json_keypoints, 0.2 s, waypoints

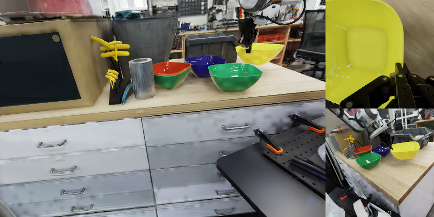R 524 -170 125, 8 -35 -93, -20 91 -36, 3. Camera -96 566 300, 82 -33 -47, -41 -91 -8
{"arm": {"points": [514.6, -128.1, 237.1, 526.4, -180.9, 129.4, 521.8, -159.9, 121.1]}}

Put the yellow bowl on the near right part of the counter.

{"arm": {"points": [463.9, -123.7, 235.7, 475.0, -175.5, 127.6, 471.1, -157.1, 120.3]}}
